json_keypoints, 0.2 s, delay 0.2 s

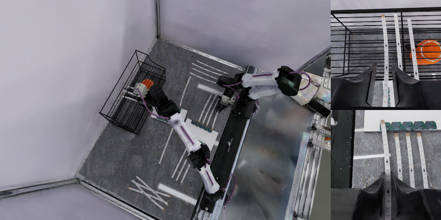R 132 -170 50, 4 89 -46, 100 -4 -1, 8. L 567 24 210, 85 0 -52, -1 -100 -1, 27. Camera 305 291 1142, 12 -28 -95, -91 -42 1
{"right": {"points": [127.6, -276.2, 104.8, 117.8, -169.0, 49.9, 146.2, -170.2, 49.7]}, "left": {"points": [465.2, 24.6, 273.0, 567.2, 0.4, 210.0, 567.7, 47.8, 210.5]}}

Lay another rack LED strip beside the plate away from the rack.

{"right": {"points": [127.4, -276.2, 104.6, 121.8, -169.1, 49.8, 141.8, -170.0, 49.6]}, "left": {"points": [464.1, 23.9, 271.9, 565.9, -1.8, 208.8, 566.7, 46.9, 209.1]}}
